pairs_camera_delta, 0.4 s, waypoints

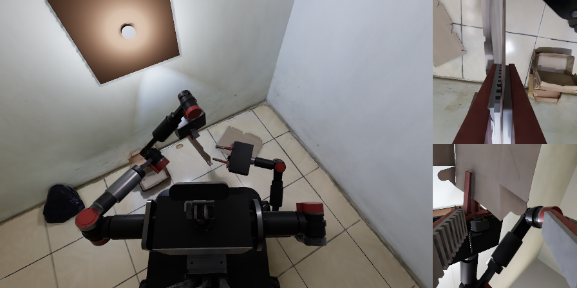R 2 42 1050, -98 -21 7, -22 92 -32, 54. L -116 -34 1094, 0 48 88, -80 53 -29, 1. Camera 1490, 0 -48 -88

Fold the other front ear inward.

R: position x=-6 y=+7 z=-3 rotation rx=+2.0 ry=+0.0 rz=+0.1 grip=+1 | L: position x=+0 y=-3 z=+2 rotation rx=+0.0 ry=-1.9 rz=-3.5 grip=-1
